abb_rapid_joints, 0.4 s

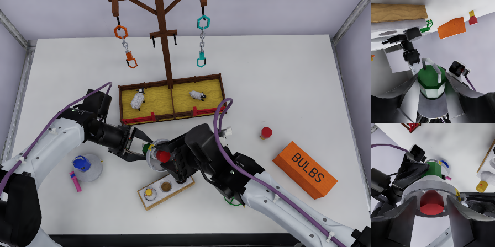R joints 44 87 60 -18 -7 110, 270 32 174, 42 58 -70, -73 -24 -64, 48. L joints -15 108 71 -45 51 -82, 295 75 128, -12 -77 -63, 91 -34 25, 36. Camera 68 -35 899, 37 2 -93, 0 -100 -2
T_ROB_R: MoveAbsJ [43.8,87.3,60.4,-18.3,-7.3,109.9], vmax, fine, tool0;
T_ROB_R: g_MoveTo 48.3;
T_ROB_L: MoveAbsJ [-14.9,107.5,70.5,-44.5,51.1,-81.8], vmax, fine, tool0;
T_ROB_L: g_MoveTo 36.0;

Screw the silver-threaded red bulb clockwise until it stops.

T_ROB_R: MoveAbsJ [44.0,85.6,67.8,-26.7,-6.8,68.4], vmax, fine, tool0;
T_ROB_R: g_MoveTo 49.3;
T_ROB_L: MoveAbsJ [-14.8,107.3,70.5,-43.7,49.9,-82.0], vmax, fine, tool0;
T_ROB_L: g_MoveTo 0.0;
